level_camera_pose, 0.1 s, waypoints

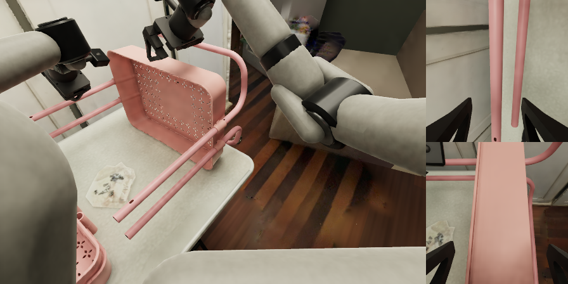R -123 210 532, -58 70 41, 61 3 79, 89. L -393 300 501, -44 80 41, 63 60 -49, 49. Base. Camera 530, -1 71 71, 100 2 0
R469553383442570541561503579089 L402575375456580541563560451049 B500500500

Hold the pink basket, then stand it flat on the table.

R468553383 L402575375456580541563559451049
